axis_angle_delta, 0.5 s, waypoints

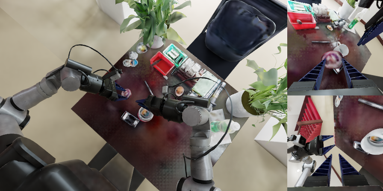R 356 136 238, -22 79 -57, -1 -59 -81, 24. L 351 228 187, 43 -62 -66, -49 -77 40, 54. Camera 278 38 932, 17 14 -97, 65 -76 0

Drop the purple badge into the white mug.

right position: -0.4 1.7 -1.1; rotation: 0.29 0.09 -0.95 0.1; gripper: 2.4
left position: -0.6 -4.0 2.7; rotation: -0.32 -0.27 -0.91 16.7; gripper: 4.2
